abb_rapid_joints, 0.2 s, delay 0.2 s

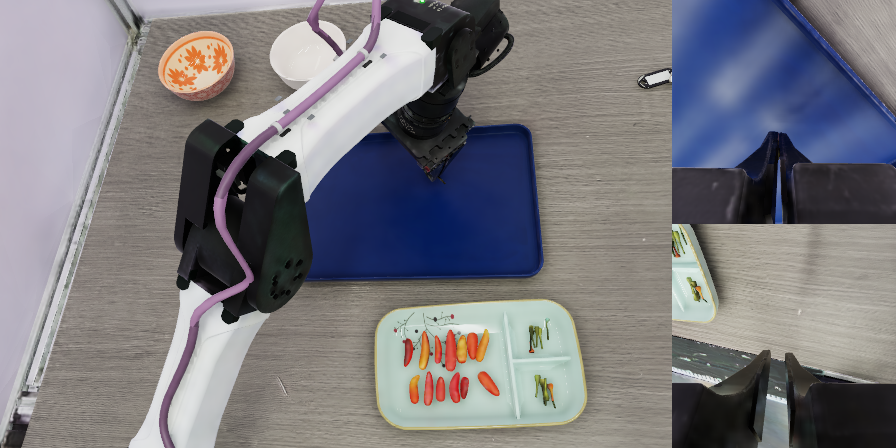R joints 14 65 47 -59 -13 18, 164 -211 104, 17 28 -95, -1 -96 -29, 13. L joints -33 142 129 -73 -18 -77, 420 60 36, 21 23 -95, 71 -71 -2, 2. Camera 0 0 704, 44 22 -87, 10 -97 -20
T_ROB_R: MoveAbsJ [13.8,64.7,47.0,-58.7,-13.3,17.6], vmax, fine, tool0;
T_ROB_R: g_MoveTo 12.7;
T_ROB_L: MoveAbsJ [-32.6,142.4,128.5,-73.1,-18.0,-76.8], vmax, fine, tool0;
T_ROB_L: g_MoveTo 2.2;

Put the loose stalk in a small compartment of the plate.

T_ROB_R: g_MoveTo 12.9;
T_ROB_L: MoveAbsJ [-40.0,132.0,119.7,-77.0,-17.8,-84.9], vmax, fine, tool0;
T_ROB_L: g_MoveTo 0.0;
